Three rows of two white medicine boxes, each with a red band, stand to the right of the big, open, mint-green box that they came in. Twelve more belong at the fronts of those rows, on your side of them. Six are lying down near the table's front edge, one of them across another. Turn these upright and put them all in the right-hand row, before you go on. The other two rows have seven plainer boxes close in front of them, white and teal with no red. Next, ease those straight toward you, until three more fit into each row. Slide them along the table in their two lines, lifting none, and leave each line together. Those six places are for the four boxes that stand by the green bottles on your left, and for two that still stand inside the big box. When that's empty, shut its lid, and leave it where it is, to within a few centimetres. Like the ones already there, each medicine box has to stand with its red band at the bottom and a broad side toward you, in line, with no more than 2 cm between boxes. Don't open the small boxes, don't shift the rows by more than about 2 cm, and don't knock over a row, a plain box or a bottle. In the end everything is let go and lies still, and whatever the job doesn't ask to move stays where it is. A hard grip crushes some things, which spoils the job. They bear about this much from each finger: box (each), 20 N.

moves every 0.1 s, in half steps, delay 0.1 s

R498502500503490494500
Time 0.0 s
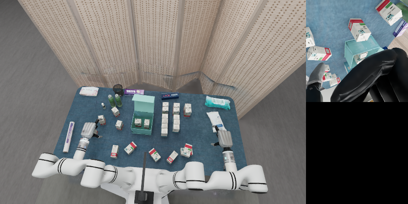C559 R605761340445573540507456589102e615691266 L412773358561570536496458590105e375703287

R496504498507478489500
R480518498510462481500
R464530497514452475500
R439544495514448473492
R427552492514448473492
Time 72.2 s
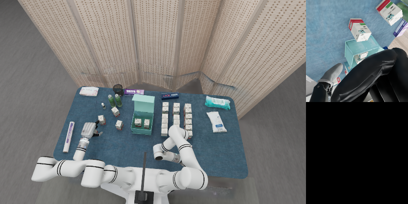C559 R567810321512565575595515472044e543717328 L412773358561570536496458591052e375704283

R500482500500500500491
R500464500
R500462500495510514490
R500472500491522531490
R504472498491536539490
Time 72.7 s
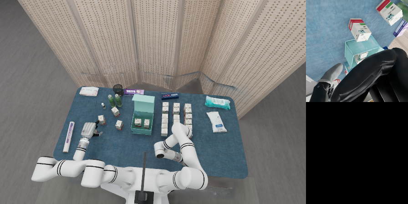C559 R567804321510569571591524465044e553709329 L412773358561570536496458591052e375704283

R505468492492542541490
R511462489494546541490
R515458489497548538490
R517456490499550536490
R519456492501552536490
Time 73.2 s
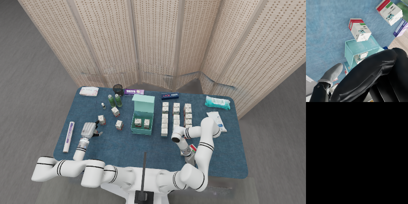C559 R569795318510576564561546436044e582692323 L412773358561570536496458591052e375704283

R522456498503552534490
R520458502503552534490
R519462510505554534490
R519466514507554532490
R518472520507554532490
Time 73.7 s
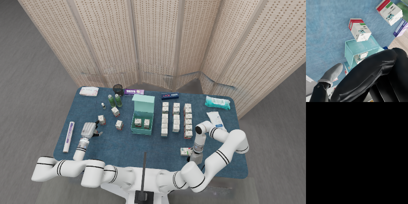C559 R574785318513579560506560420044e604681300 L412773358561570536496458591052e375704283

R516478525507554532490
R513484531509554533490
R509490533509552533490
R507498537511552533490
R502504540511552535490
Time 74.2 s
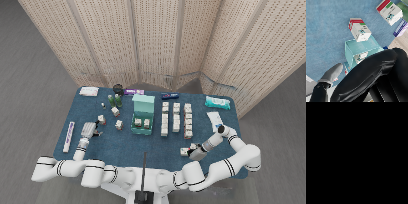C559 R577781325516579559459560431044e612683285 L412773358561570536496458591052e375704283

R500514542511550535490
R498518544511550535490
R496526543513550535490
R496530543513548535490
R496536541513548535490
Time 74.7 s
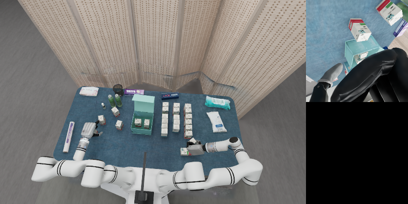C559 R576787336518578560416544469044e613701271 L412773358561570536496458591052e375704283

R494538541515548537490
R493542533515548537490
R493546529515548537490
R496542520513542533490
R497538514513536529490
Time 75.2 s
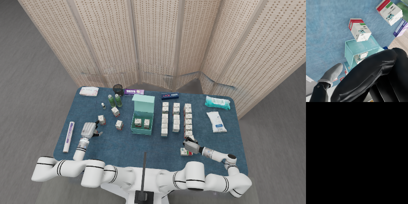C559 R575798344519575563402516510044e606724261 L412773358561570536496458591052e375704283

R499528510508524519490
R498524504503514514490e464546497
R500508504505506506490e478526498
hold
hold
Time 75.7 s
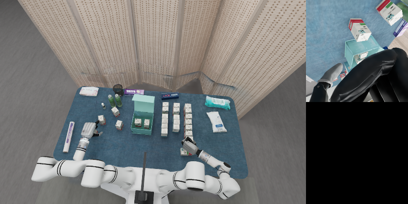C559 R574803345520574564403506522044e598736260 L412773358561570536496458591052e375704283

R500498502
R500498502
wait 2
R503510508498500502490
R503520514494498503490
R501522512
R499518506
R498512502500500502530
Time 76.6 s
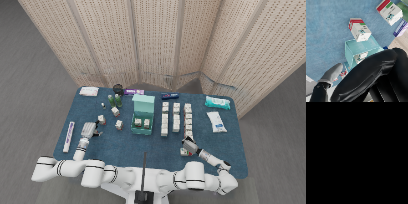C559 R575806347519576563403506522044e598737264 L412773358561570536496458591052e375704283

R498506502500500502530
R500500502500500500516
R500500502500500500505
hold
hold
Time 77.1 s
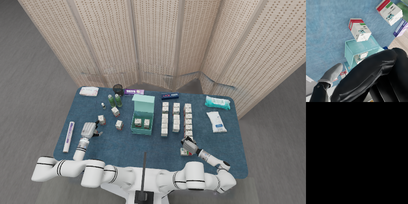C559 R575807347518576563403505522059e597739266 L412773358561570536496458591052e375704283

hold
hold
R498492500
R498484500
R502462498
R504446498
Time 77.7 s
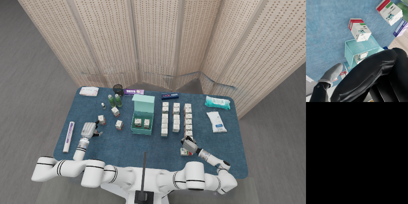C559 R575804347518576563403504522059e598736264 L412773358561570536496458591052e375704283

R502450502488496495500
R503462508473492494500
R501476512461490489500e545432528
R499488514451488486500e543426556
R500490518450488482500
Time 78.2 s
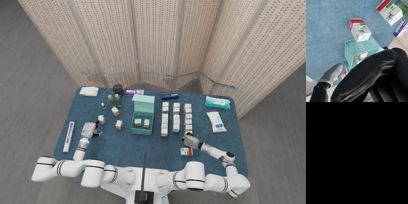C559 R575795349518591538402513515059e608721267 L412773358561570536496458591052e375704283

R500492518450490480500
R495498512450494478505
R495502510450498474505
R492510503453506472506
R492516501457512470505
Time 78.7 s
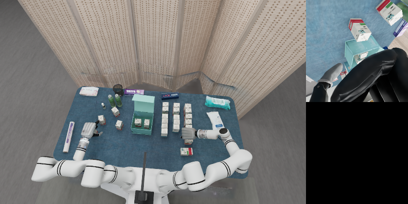C559 R573795351534594492406534505062e610702290 L412773358561570536496458591052e375704283

R485526485467524471505
R480530474477532470505
R483530463492536477505e490460519
R487526467507538483500e489460513
R491522467515538491500
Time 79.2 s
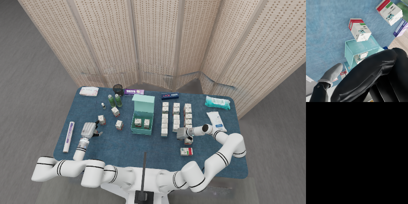C559 R568802345543582463418553522065e605692303 L412773358561570536496458591052e375704283

R491518467516538495500
R493514468518540496500
R496512472522542500500
R497512468524548504500
R495512464525552508500
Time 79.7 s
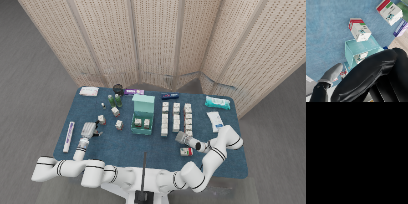C559 R565806337529589465436545562065e600691308 L412773358561570536496458591052e375704283

R493512466525552512500
R493510470527550516500
R494506478530548517500
R494504480530548519500
R497502484532546519500
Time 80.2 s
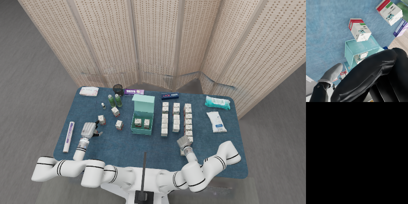C559 R563808331503598481466519592065e604716294 L412773358561570536496458591052e375704283

R499502486532546521500
R499504488526538520500
R501504490524532516500
R501502492517522511500
R499504488508512505500
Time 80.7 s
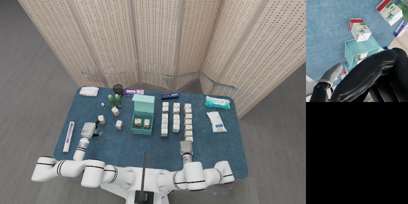C559 R563808328485599505496494600065e601733276 L412773358561570536496458591052e375704283

R501502494
R500502496
hold
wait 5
R500518500
R500536500
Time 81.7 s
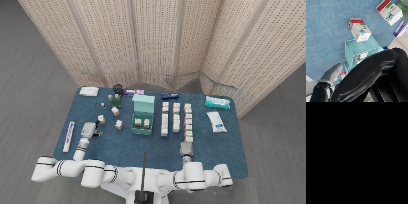C559 R563809328484598507498492600065e599736274 L412773358561570536496458591052e375704283

R500542498
R502538500
R502530500
R500522500
R500512500500500500491
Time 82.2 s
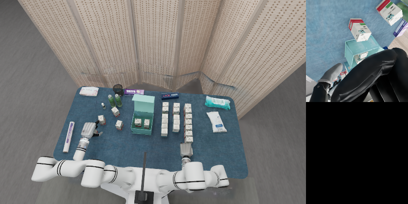C559 R563818327485599507498492600065e596739273 L412773358561570536496458591052e375704283

R500506502500500500491
R500502502500500500483
R498502502500500500483
R500500502500500500483
R500500502500500500483
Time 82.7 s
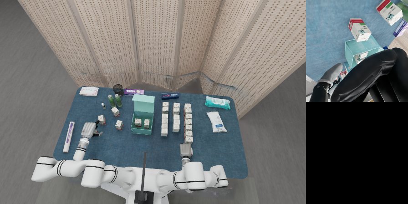C559 R563819327485599507498493600043e595740273 L412773358561570536496458591052e375704283

R500500502500500500489
R500500500500500500491
R500482500500500500491
R500464500
R494456501500500520490
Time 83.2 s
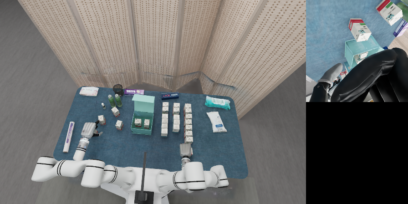C559 R563817327485599507498493600043e597738273 L412773358561570536496458591052e375704283

R488458501499498538490
R478460498500494546490
R461464493498492550490e539442490
R451470488498490550490e527456488
R444476485499492552490
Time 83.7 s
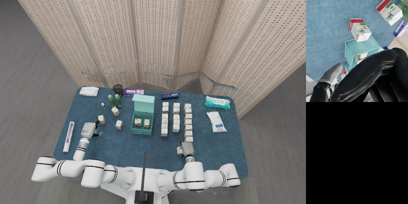C559 R554806327443582505499492600043e606727273 L412773358561570536496458591052e375704283

R442484483498490550490
R442488481496490549490
R444490481496490551490
R448492481498490550490e489520493
R454496478498488548490e483528491
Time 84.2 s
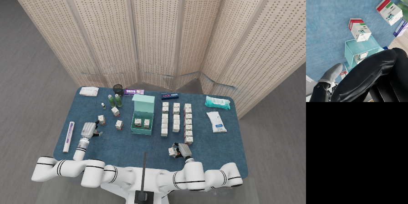C559 R539802323410544499496494600043e606726273 L412773358561570536496458591052e375704283

R462498479498490548490
R468502483496490549490
R469504485496490551490
R467508489496490543490
R465512491495490535490
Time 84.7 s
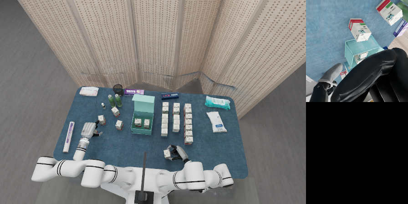C559 R532801319400502493492496600043e599736274 L412773358561570536496458591052e375704283

R470508497496494524490
R478508498497496514490
R488504499497498508490
R494502499
hold
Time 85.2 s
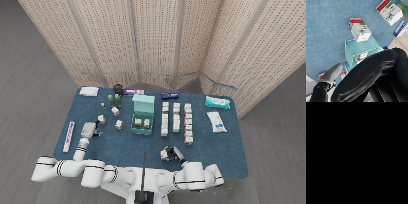C559 R526803319402485489489499599043e591744274 L412773358561570536496458591052e375704283

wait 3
R498510498
R498522498502498498490
R498524498
R498520498
R500512498500500498530
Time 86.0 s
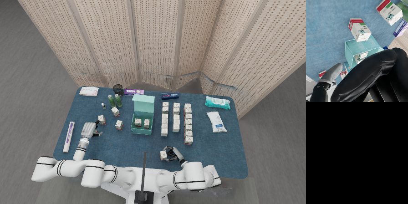C559 R526807319402486488488498599043e588746274 L412773358561570536496458591052e375704283

R500506498500500498530
R500502498500500500514
R502502498500500500505
hold
hold
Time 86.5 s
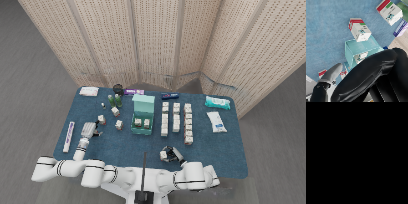C559 R526808318402486488488498599058e587747274 L412773358561570536496458591052e375704283

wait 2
R500492500
R500484500
R500462502
R500444504
R502454504512486495500
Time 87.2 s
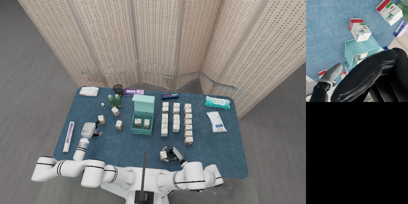C559 R525803318402487488488498599058e591743275 L412773358561570536496458591053e375704283

R502474504523472486500
R502486504530462479500
R500488502534458477500
R500492502538456475500e506476548
R498492502538456477500e502476548
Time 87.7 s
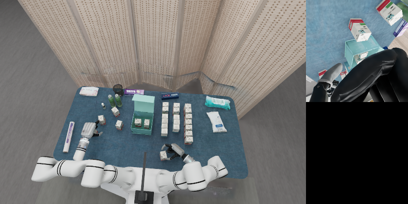C559 R525797318411510456455478587058e595736287 L412773358561570536496458591053e375704283

R500496504538458477500
R498496504538458479500
R498498502538456479500
R498498502538456479500
R498498502540458478500
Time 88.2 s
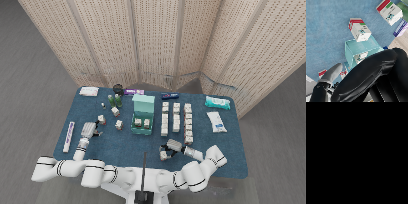C559 R525796318437545436422466552059e594728300 L412773358561570536496458591053e375704283

R498498502540458478500
R498498500538458479500
R498498500538460479500
R498498500538460479500
R498498500538460477500
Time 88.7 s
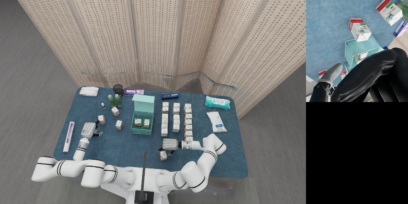C559 R525796318472577443404472508059e591716313 L412773358561570536496458591053e375704283

R498498500534466479500e495438529
R500498498529470483500e496448518
R498498502523478488500
R498498502515486493500
R498498502508494495500
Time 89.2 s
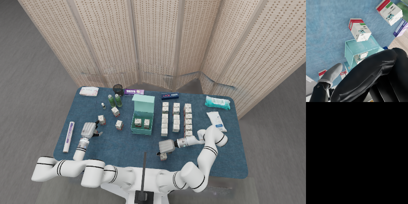C559 R525796318496591459403486480059e590704319 L412773358561570536496458591053e375704283

hold
hold
hold
hold
R498516502
R498534504
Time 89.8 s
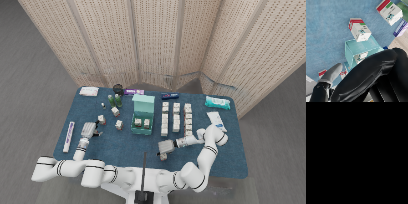C559 R524797318497592460403488479059e589703319 L412773358561570536496458591053e375704283

R500542502
R502540500
R502532498
R502526498
R502516496498500500491
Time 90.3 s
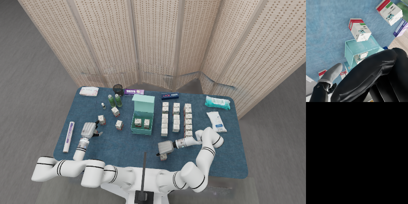C559 R524806320497592461403488479059e587712318 L412773358561570536496458591053e375704283

R502508496498500500491
R500502498500500500483
R502502498500500500483
R502502498500500500483
R502502498500500500483
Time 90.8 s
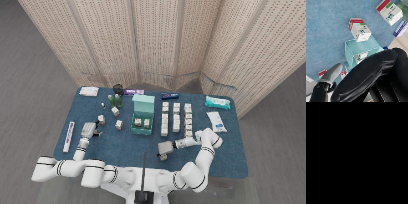C559 R524807319496592461403487479037e586713318 L412773358561570536496458591053e375704283

R500502500500500500486
R500502500500500500491
R500500500500500500491
R500500500500500500491
R500482500
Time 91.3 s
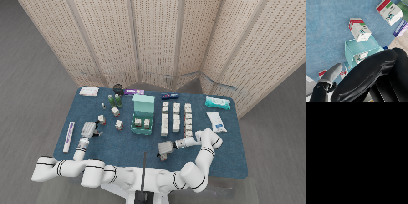C559 R524807319496592461403487479037e588712318 L412773358561570536496458591053e375704283

R500464500
R514454503492518501490
R529456505484536503490
R561444509480550502490
R579430513480556500490
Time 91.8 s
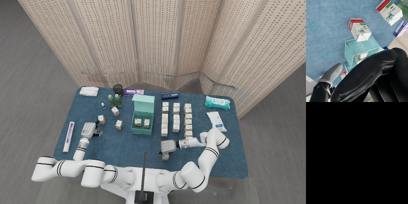C559 R531796319486588454401485501037e595702312 L412773358561570536496458591053e375704283

R592420522484560495490
R594418524485560493490
R585422529489560493490
R575432531493560491490
R561452531499562490490e519430420
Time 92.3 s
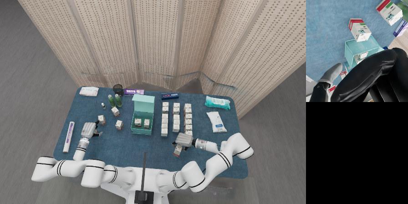C559 R551779325468584455413493548037e607683297 L412773358561570536496458591053e375704283

R553468531503562490490e515450422
R542498520505560492490
R536522519507560493490
R533552505510562497490
R532568501516562499490
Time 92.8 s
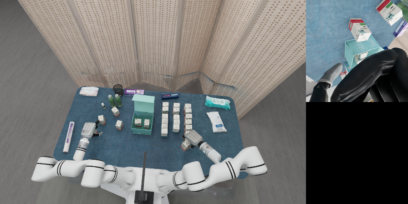C559 R565779332461591485452494588037e611684277 L412773358561570536496458591053e375704283

R534584493520560502490
R536588493524558504490
R532576493524552502490e457656401
R522558494524542502490e440628415
R512532499520530502490
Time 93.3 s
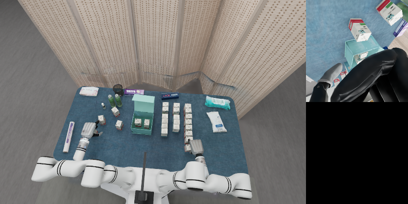C559 R572798330462590518493477597037e610716259 L412773358561570536496458591053e375704283

R506518499514520501490
R503502506508510499490
R502500502
R504498504
hold
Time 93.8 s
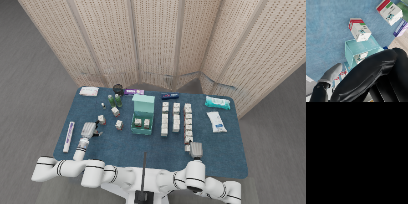C559 R573801330464588530504469595037e603728253 L412773358561570536496458591053e375704283

hold
R503508508500500502490
R505518516500500504490
R505520514
R503518510
R500512504500500500527
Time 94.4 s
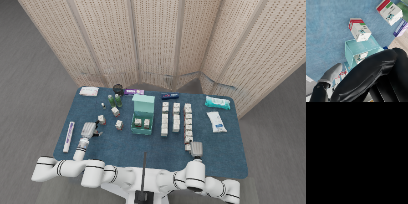C559 R574805332463588530505469595037e602729254 L412773358561570536496458591053e375704283

R500506502500500500527
R500502502500500500514
hold
hold
hold
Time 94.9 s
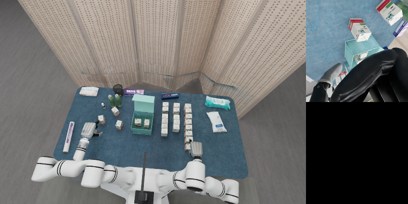C559 R574806332463588530505469595050e602729254 L412773358561570536496458591053e375704283

hold
R500492500
R500484500
R500460500
R500444498
R496460500493484495500
R492484499485468487500
